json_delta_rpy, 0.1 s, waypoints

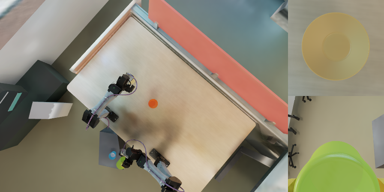R -179 -61 135, -85 22 -48, 53 29 -80, 60. L 316 337 130, 42 4 -91, 9 -100 0, 92. Camera 280 123 1300, 4 3 -100, 66 -75 0

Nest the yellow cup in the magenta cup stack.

{"right": {"position": {"x": -34.3, "y": -25.3, "z": -51.6}, "rotation": {"roll": 1.7, "pitch": -9.0, "yaw": 9.4}, "grip": 0.60}, "left": {"position": {"x": 0.5, "y": 0.2, "z": 1.0}, "rotation": {"roll": -0.5, "pitch": -0.2, "yaw": 0.0}, "grip": 1.00}}
